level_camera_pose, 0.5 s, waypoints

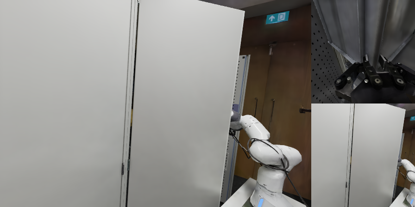R 150 604 1011, -94 26 -20, -20 1 98, 34. Camera 686, 1 8 100, 100 -7 0
R538651503406526480480501598034

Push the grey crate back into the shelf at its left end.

R532651503406526480479501598034
